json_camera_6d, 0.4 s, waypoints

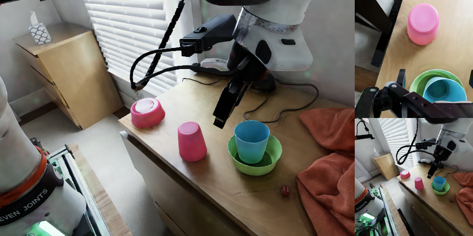R 106 -8 484, -16 68 71, 52 -56 65, 88. Camera 450, -16 -77 -62
{"arm": {"position": [0.106, -0.008, 0.484], "rotation": [-0.840, -0.473, 0.267, 0.520, -0.557, 0.648], "gripper": 0.088}}

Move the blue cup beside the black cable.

{"arm": {"position": [0.158, -0.001, 0.466], "rotation": [-0.826, -0.533, 0.185, 0.485, -0.503, 0.715], "gripper": 0.088}}
